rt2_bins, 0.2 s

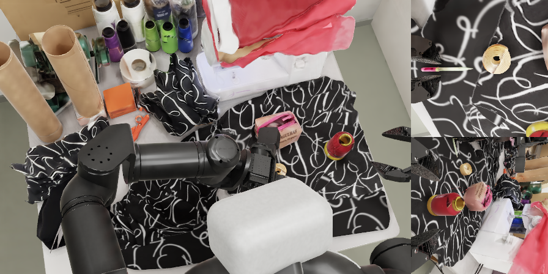R 350 -373 124, 50 73 -47, 82 -57 0, 78. L 250 -133 26, -18 -32 -93, -24 -90 36, 18. Camera -12 96 1305, 35 -5 -93, -13 -99 0

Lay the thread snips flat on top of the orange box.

0 128 128 128 128 128 128 41 131 138 150 129 125 127 166
